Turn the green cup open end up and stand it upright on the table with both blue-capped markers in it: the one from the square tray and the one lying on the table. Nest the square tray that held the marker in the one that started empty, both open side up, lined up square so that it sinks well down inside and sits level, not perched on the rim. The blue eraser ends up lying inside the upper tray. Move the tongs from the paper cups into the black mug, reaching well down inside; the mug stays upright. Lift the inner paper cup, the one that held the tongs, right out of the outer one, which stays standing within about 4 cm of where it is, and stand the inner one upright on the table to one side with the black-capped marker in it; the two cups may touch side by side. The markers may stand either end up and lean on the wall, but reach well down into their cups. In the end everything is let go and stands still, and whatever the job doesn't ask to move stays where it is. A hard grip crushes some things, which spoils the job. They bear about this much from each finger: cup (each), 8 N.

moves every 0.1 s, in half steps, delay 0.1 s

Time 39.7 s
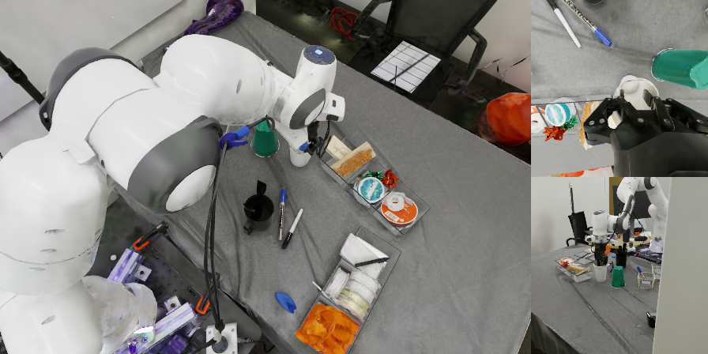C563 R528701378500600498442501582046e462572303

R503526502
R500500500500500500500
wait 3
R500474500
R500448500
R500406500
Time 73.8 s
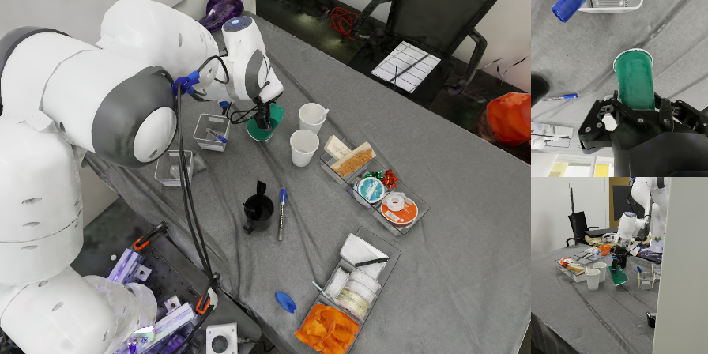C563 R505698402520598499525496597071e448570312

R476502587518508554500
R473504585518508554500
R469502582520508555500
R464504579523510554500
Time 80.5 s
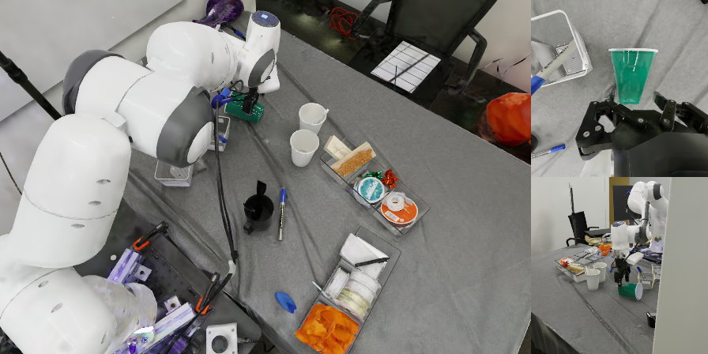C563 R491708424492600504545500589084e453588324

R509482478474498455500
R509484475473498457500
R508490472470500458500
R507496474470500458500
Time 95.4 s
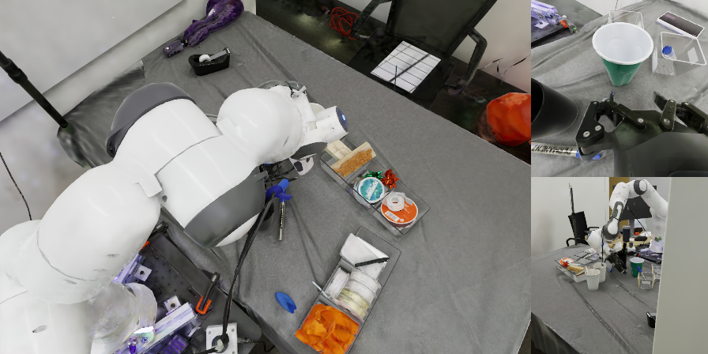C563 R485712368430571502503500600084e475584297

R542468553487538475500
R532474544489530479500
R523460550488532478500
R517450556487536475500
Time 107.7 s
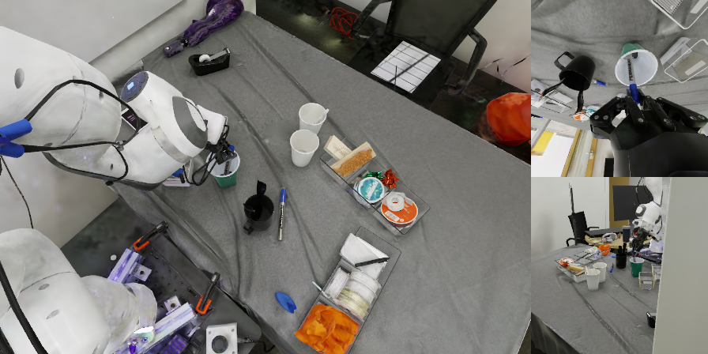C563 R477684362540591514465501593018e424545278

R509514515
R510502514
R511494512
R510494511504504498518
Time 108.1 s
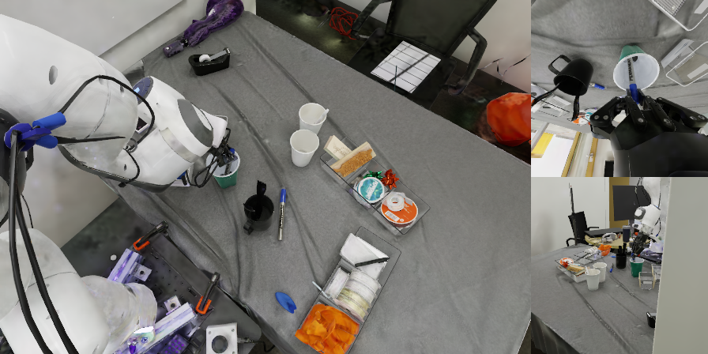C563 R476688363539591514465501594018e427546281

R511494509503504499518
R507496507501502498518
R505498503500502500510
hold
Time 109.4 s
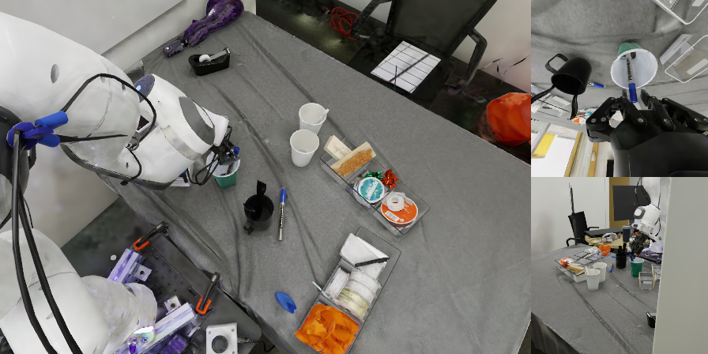C563 R477687364539591514467500594035e428546281

R485466493483480508500
R486464489484480507500
R483444482480474509500
R478430475475468513500
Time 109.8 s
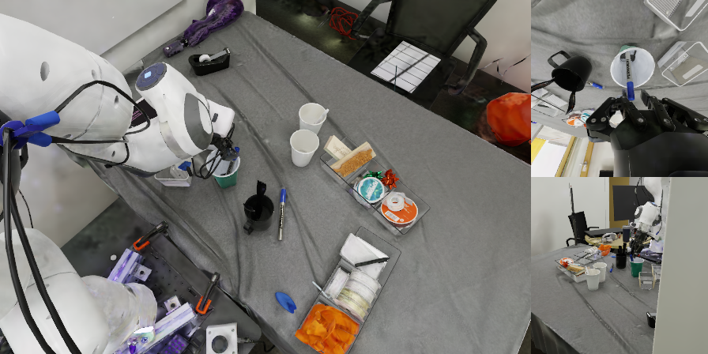C563 R477685365532594511460503592035e426546280

R494426468472462515500
R511426467470460517500
R544442464469458519500
R566462463468460520500
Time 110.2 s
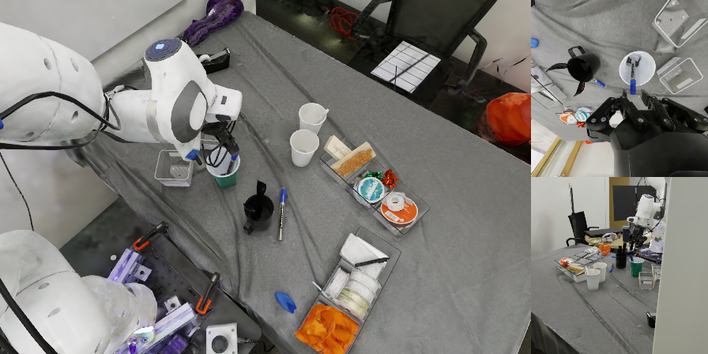C563 R477676361522597502445511583035e421544275

R555480473478470517500
R559498478478470517500
R566510478474468519500
R555512485479474515500
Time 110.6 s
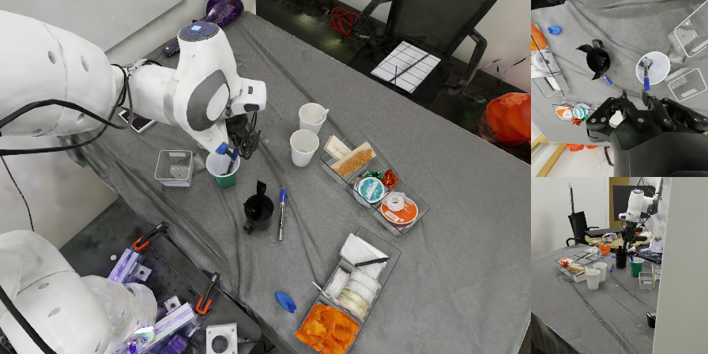C563 R486672356515599493431515571035e423545276

R566520485478474517495
R571528481476472520495
R557524484480476516500
R563534486478474517500
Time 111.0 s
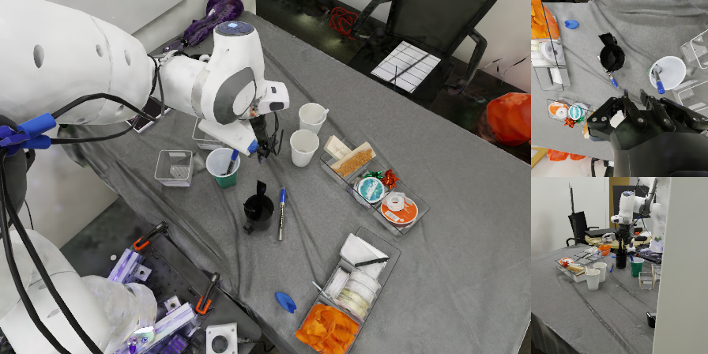C563 R495675352508598483421517560030e430547281

R566544482474470519500
R552534488479476515500
R558548487476474516500
R560558483473470516500
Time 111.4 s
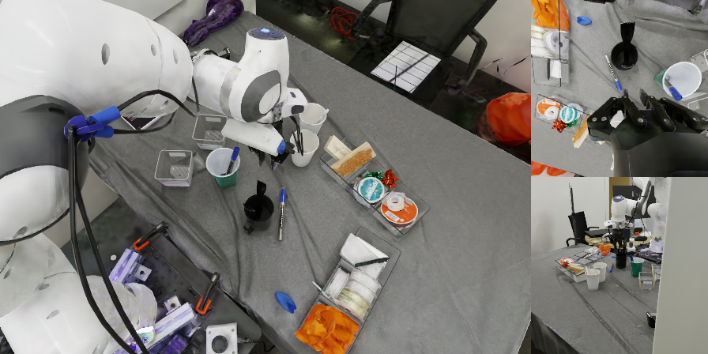C563 R502681350501597474414514548030e439551288

R552546485476474511500
R548558488475472513500
R546566487472470515500
R538552488476474511500
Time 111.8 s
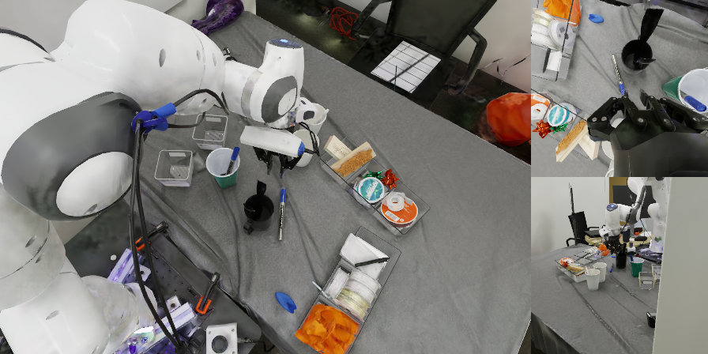C563 R507690348497593464407511535030e447558296

R536558492476474511500
R530556493478474512500
R526552493478474512500
R523536498483480508500
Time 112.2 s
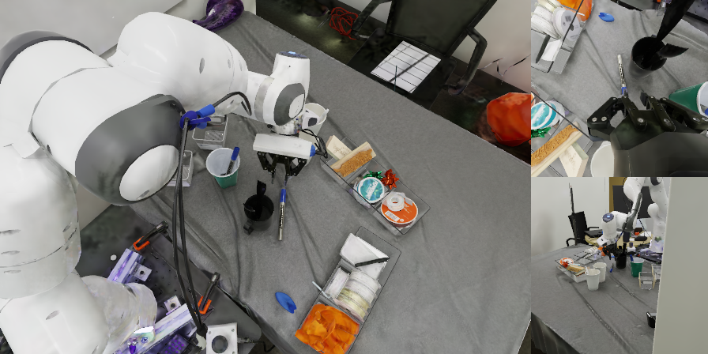C563 R510699346495589454403506523030e454565302

R519530500484482507500
R516522501485484505500
R514518500486484503500
R512516500487484501500
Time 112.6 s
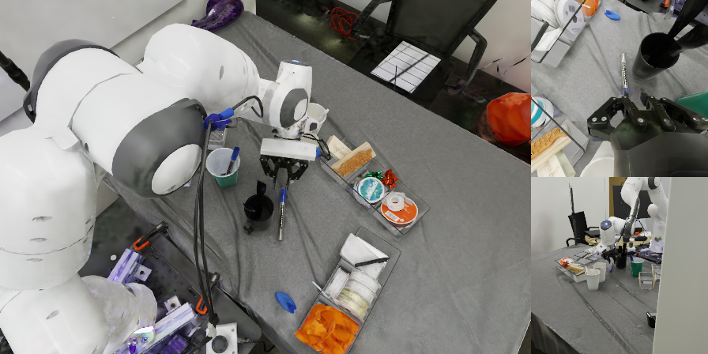C563 R511705345493586449401502516030e458571306

R512514500487486501500
R512514500487486501500
R513512499487488501500
R513512499490488501500
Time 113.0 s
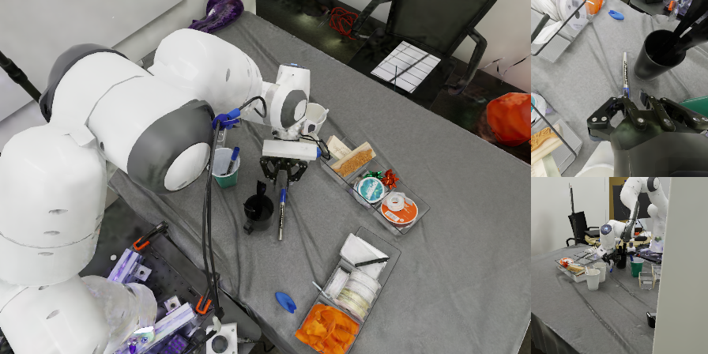C563 R511709345494583445401500511030e459575309

R513508499491490499500
R513502499492490497500
R512496500492492497500
R512492500495494497500
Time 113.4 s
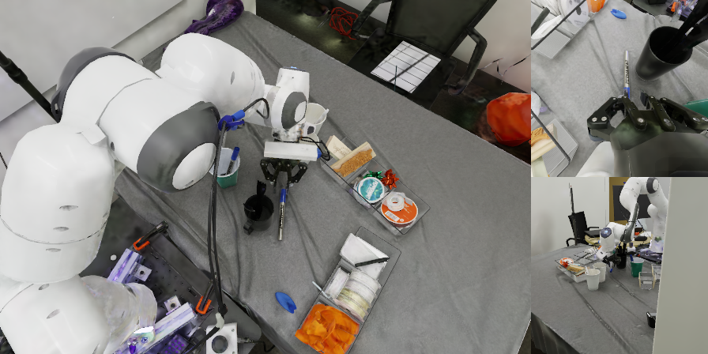C563 R511711345494582443400499509030e460577310

R512490500495494497500
R510490499495494497500
R508492498495496497500
R506494499
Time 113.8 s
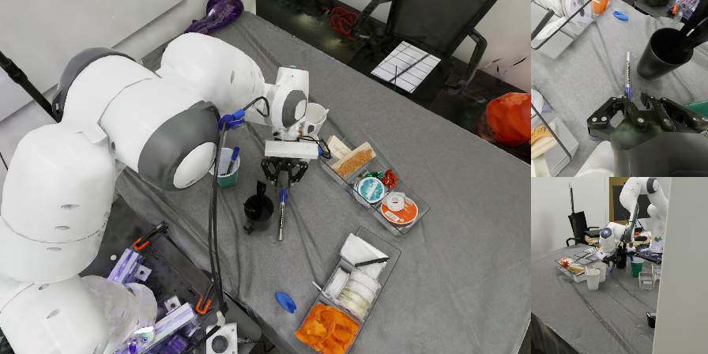C563 R512711345495581442400499507030e460578311

R504498498
R504500498
R504502498
hold
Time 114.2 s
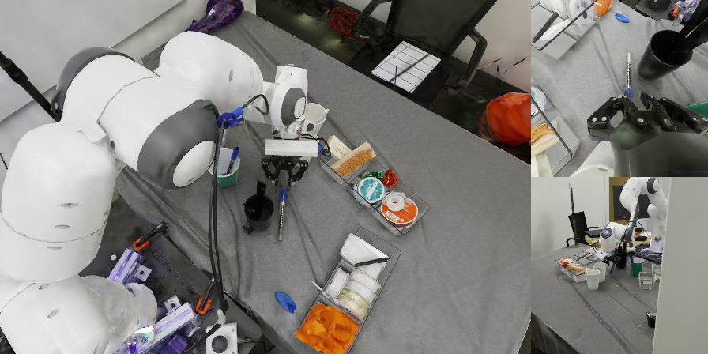C563 R512710345496581441400500506030e460578311

hold
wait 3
R500516496
R505532489500506500500
R504544486500506500500
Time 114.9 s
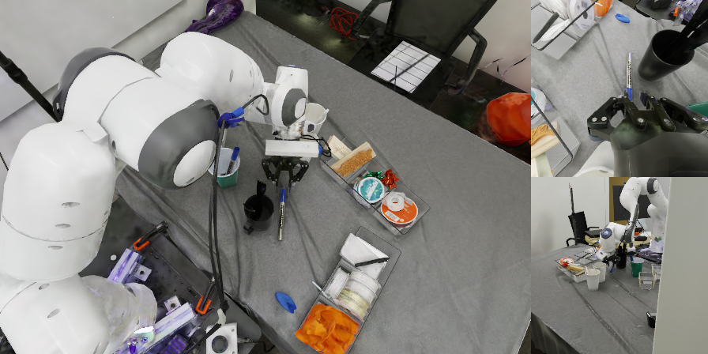C563 R513711344496580441400500506030e460579312

R504554486503508499500
R503552492506506499500
R502550497506504499500
R502534501506504499500
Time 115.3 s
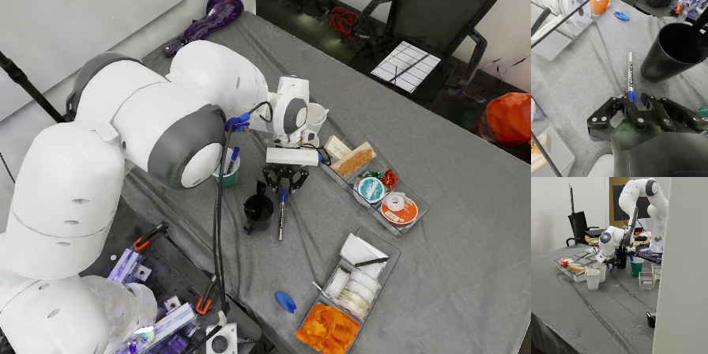C563 R513717341495579439400500508030e461581313

R504522505506502499500
R505512508507502497500
R505508508508502498500
R505508508508502498500
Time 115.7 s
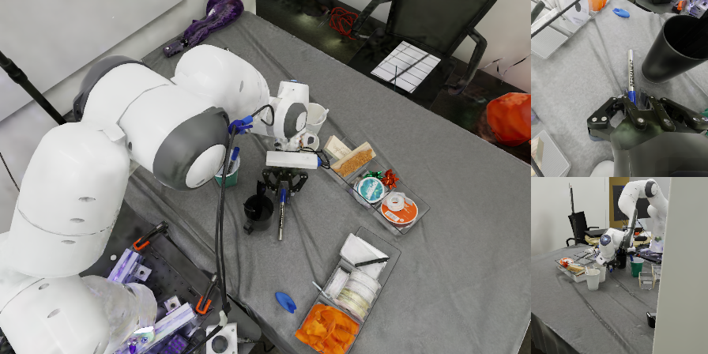C563 R513719341494579439400500509030e462583313

R503508507507502497500
R501506503506502499500
R498506499
R497504498502502501469
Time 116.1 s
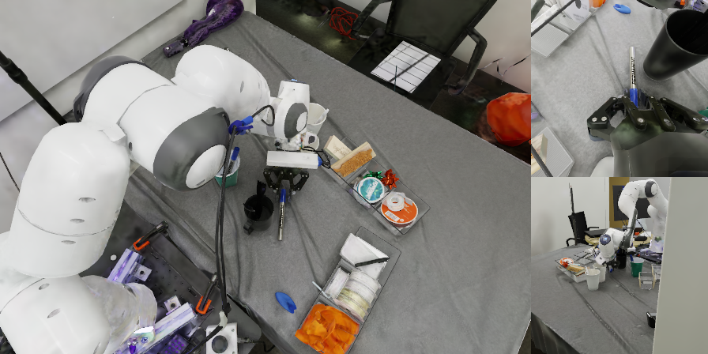C563 R514720342495580441400501509030e462583313

R495502497502502501469
R493500500502500501472
R492500502502500501482
R492500502502500501483
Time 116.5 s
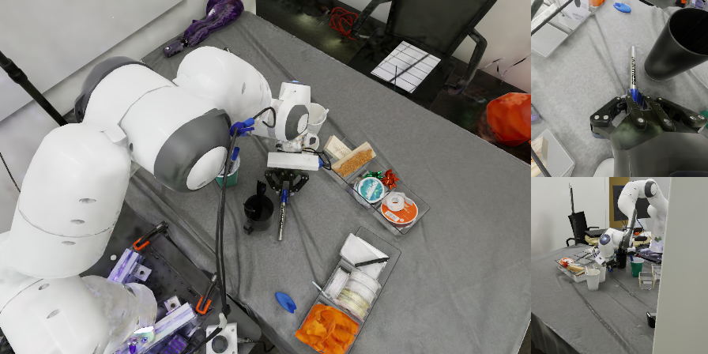C563 R514720341495581441400501510017e463583313

R492500502502500501483
R494500501
R496500500
hold
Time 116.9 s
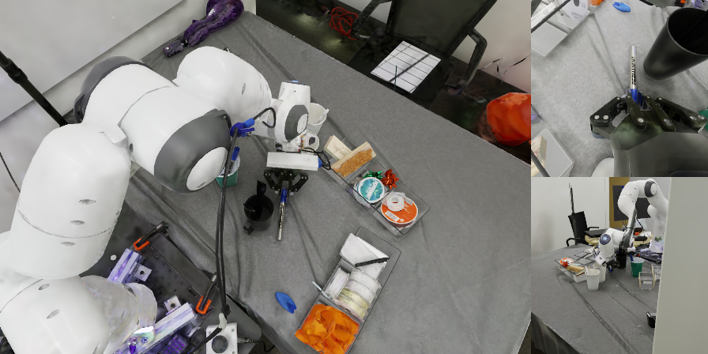C563 R513720342494581441400500510017e463583313

hold
R500482500507488507490
R499464502515478517490
R501448517521468523490
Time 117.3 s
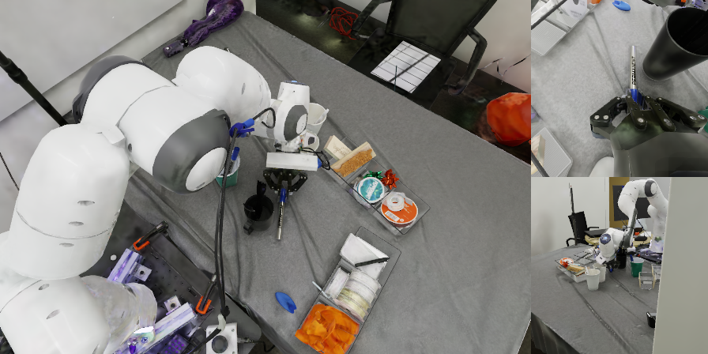C563 R513720342494582443400498508017e463582312

R507432530525464525490
R502416546526462526490
R492406558527460529490
R479400560527460529490
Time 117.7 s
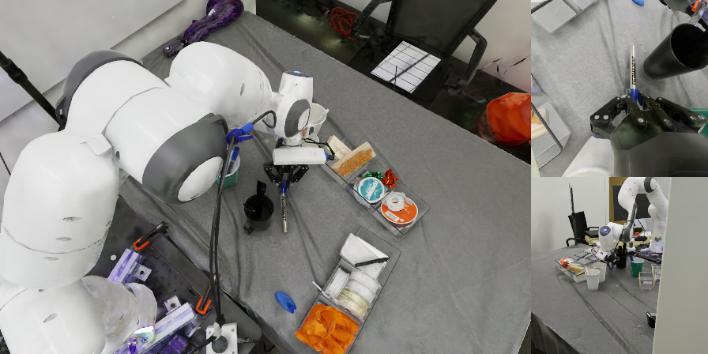C563 R513713348494588453401487490017e462576306

R471398557526460530490
R466396547526460530490
R461394539523460531490
R458390530523458531490
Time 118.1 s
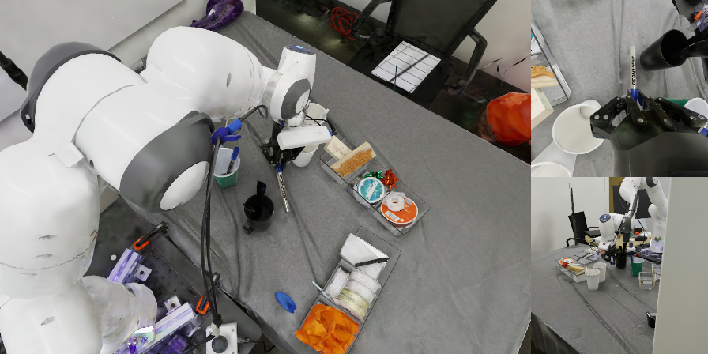C563 R509699359490593466408478468017e459569301

R452388527523458531490
R448388522523458531490
R444388517523458531490
R442388513523458531490
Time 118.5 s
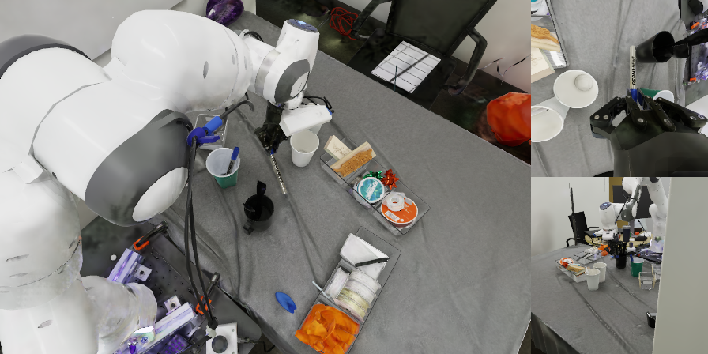C563 R502685366483596476419473447017e455562295

R440388512523458531490
R438390508525458532490
R436390507525458532490
R432390502526458530490
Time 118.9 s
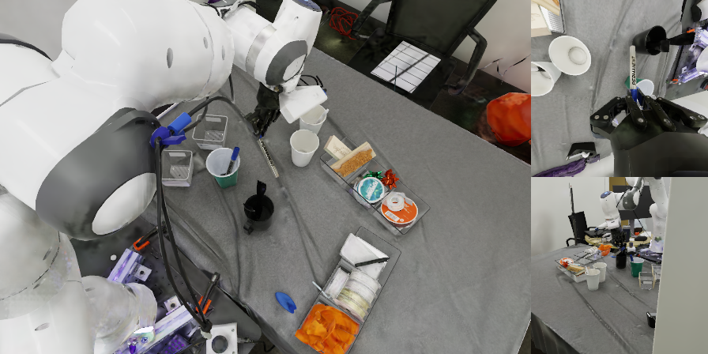C563 R494670369474595484435471430017e450557290

R431390501527458531490
R425392495527458531490
R423394492527456531490
R417400481529456530490
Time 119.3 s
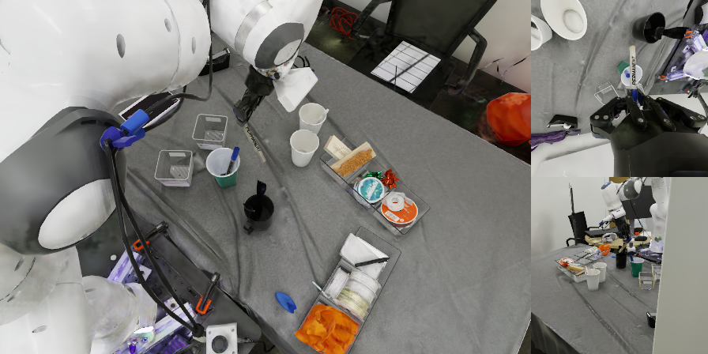C563 R483657371464593490454473415017e444552286

R413406474530456531490
R411430461530456531490
R413450450530456531490
R427486447530458531490
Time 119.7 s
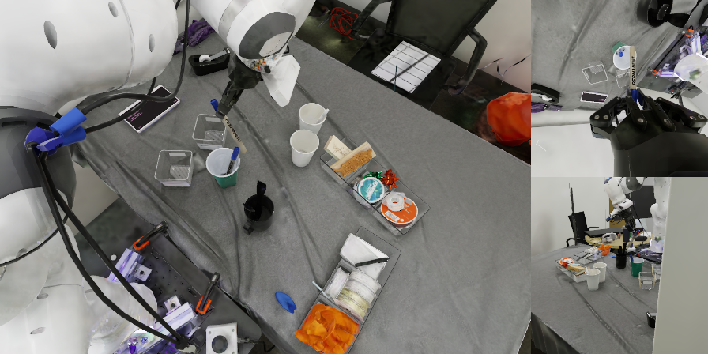C563 R471647367453588493475480405017e436549282

R443508452530462528490
R458516462526468526490
R473516476522474521490
R483512489522480518490
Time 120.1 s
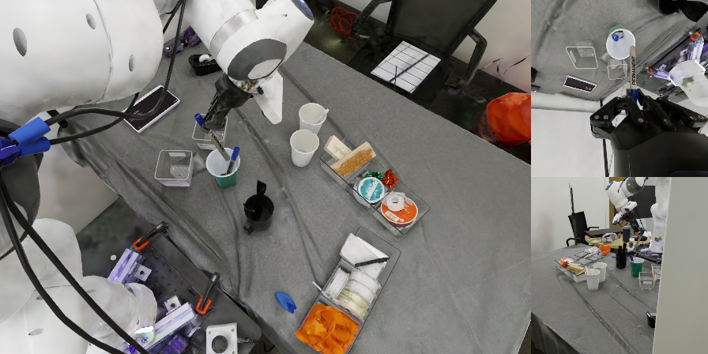C563 R463651359444582493493487401017e432547279

R492508502519482514490
R497506508520486513490
R501506513519488512490
R502504515517488511490
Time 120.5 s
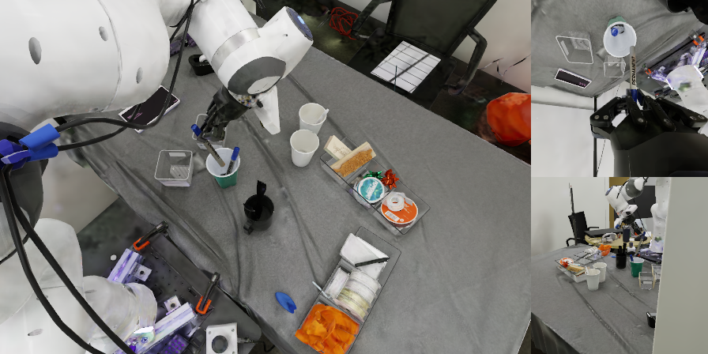C563 R461655356440580492501491400017e433547279

R504504517516490512490
R505502518516490512490
R505502518515490510490
R507496519514492509490
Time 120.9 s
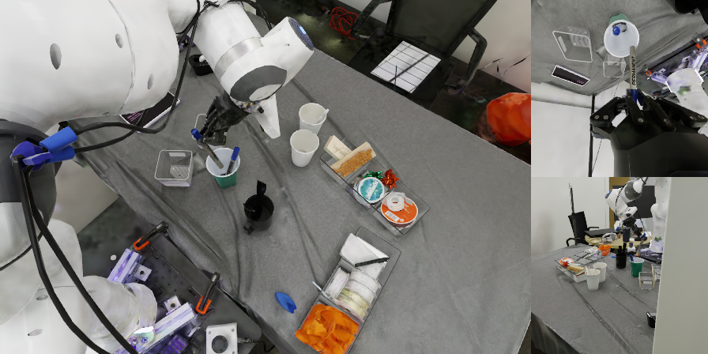C563 R460658356439578492505494400017e435548280

R507490519512494507490
R507486519512496507490
R508484517513496506490
R508484517511496505490
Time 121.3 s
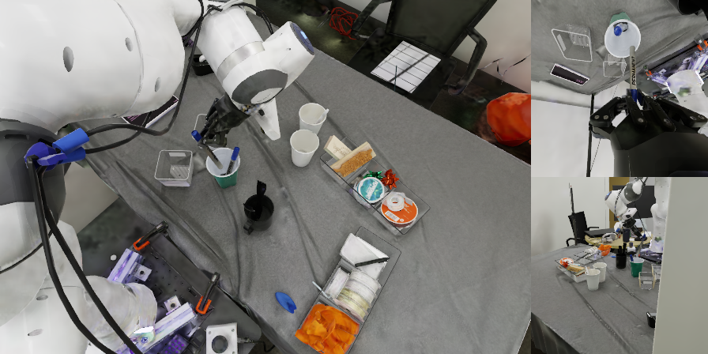C563 R460659356438578492506495400017e436548280

R507484519511496505490
R508484517508496505490
R505486515507498504490
R501490510
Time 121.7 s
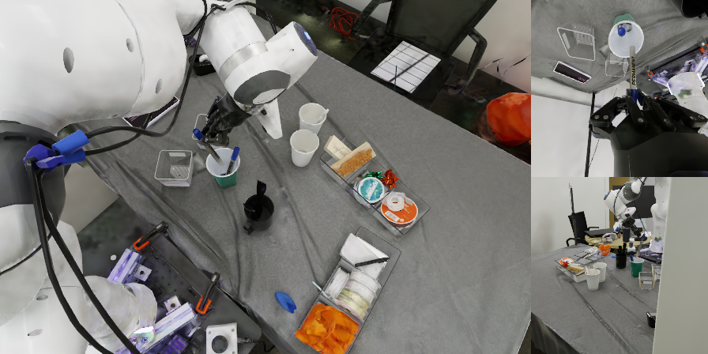C563 R461658357437578495507500400017e436548280

R497494505
R494498501
R494498499
R497498498
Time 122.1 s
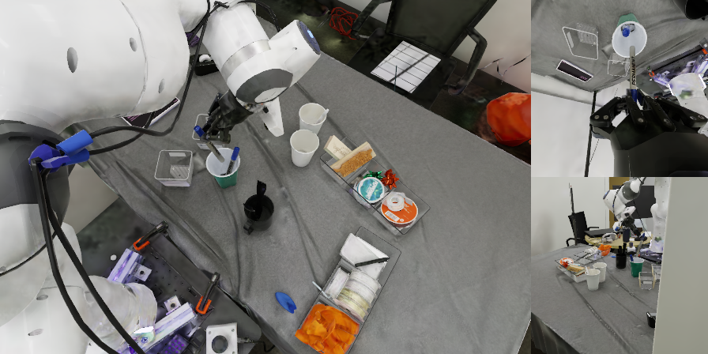C563 R461657358436577496508501400017e437548280

hold
hold
hold
hold
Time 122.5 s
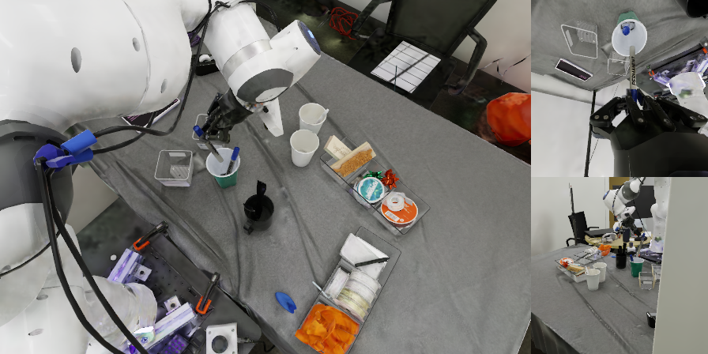C563 R461657358436576496508501400017e438549281

hold
R504514498
R508526498
R510548499
R513566499
R512584500
R510596499
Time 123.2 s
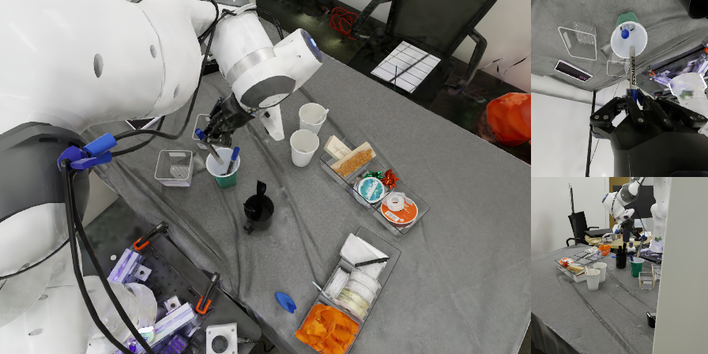C563 R461661358434575496507500400017e441550282

R506602499499498494490
R504602498501496494490
R504596498501496494490
R505592496501498494490
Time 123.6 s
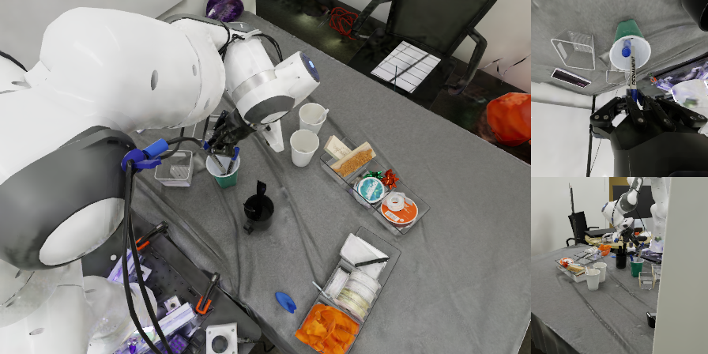C563 R462674358434575495507499400017e448554285

R507580497501498494490
R507570497503498492490
R507550497503496492490
R505532496503496492490e511506497
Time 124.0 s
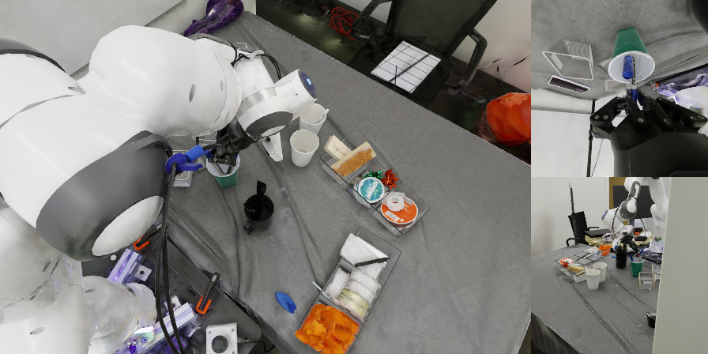C563 R462684358433574495506499400017e453557287

R505518496503496492490
R506510499503496492490
R506508499504498493519
R507508500504498493519
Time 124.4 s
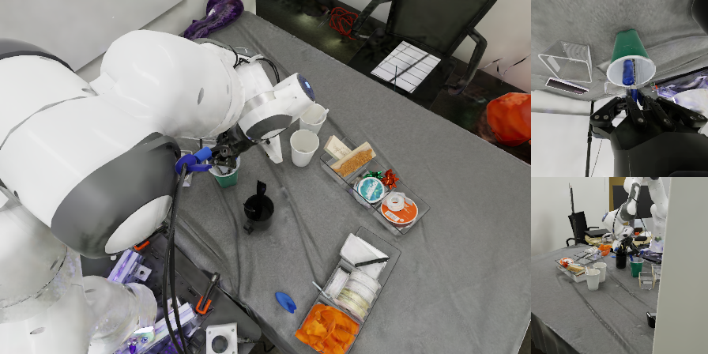C563 R462687358434575494508499400017e454558288

R504508498503500495519
R501506494502500497511
R499504494
R498502496
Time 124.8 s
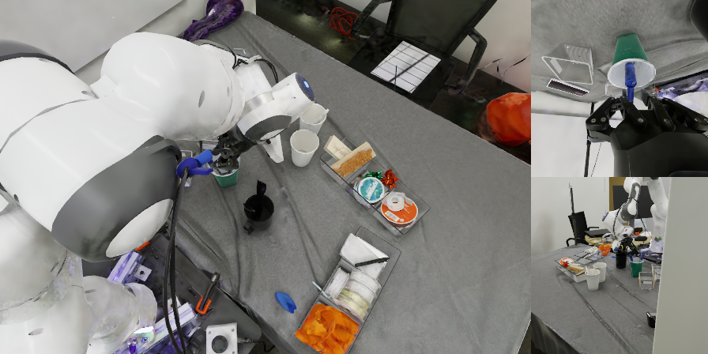C563 R463687358435576495508500400036e455558287

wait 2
R501496498
R501496498
R501496498
R501496498
R519472500496508491500
R537450502495518482500
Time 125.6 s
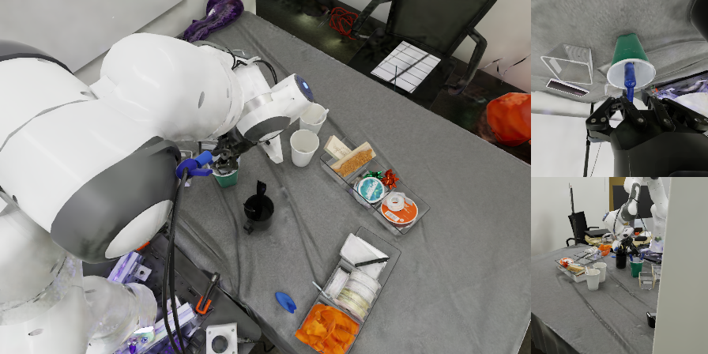C563 R463688358436577495508500400036e454557286

R547414489492526476500
R548384476490532470500
R548382443489534469500
R545390410489536472500
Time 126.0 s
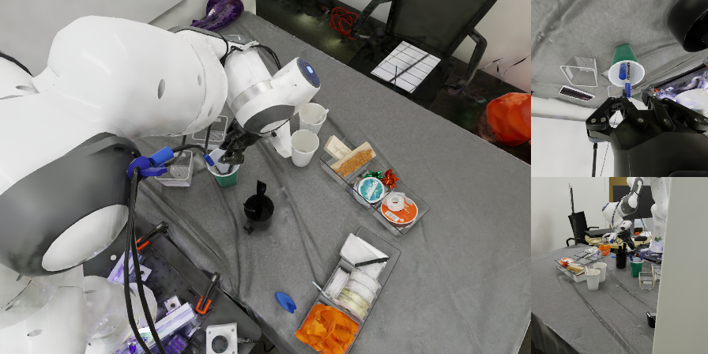C563 R471677357446584499498498400036e445552282

R537418396489532476500
R531442394490530482500
R526460403492528486500
R513476435495522492500
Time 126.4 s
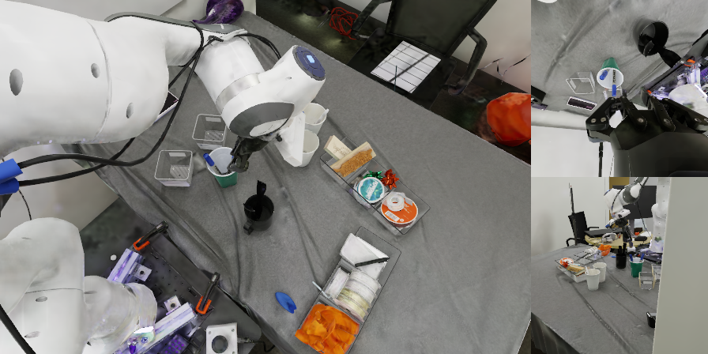C563 R480666343459591502483495402036e428545275

R516484437496520491500
R522488436496522488500
R531490425495524485500
R525492442496520488500
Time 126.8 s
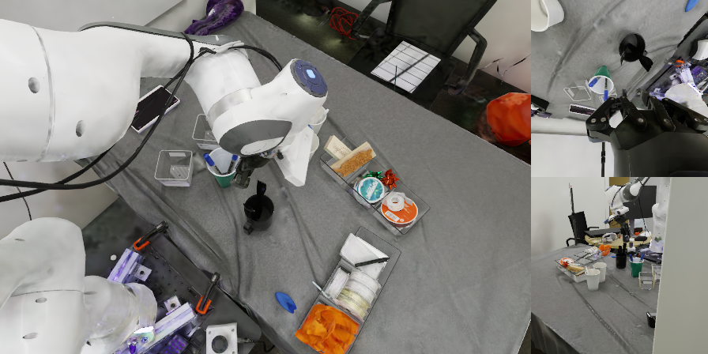C563 R483663332464593503474494404036e420544272

R529494438495518485500
R532498435495520485500
R539500423495522482500
R528500440495518485500
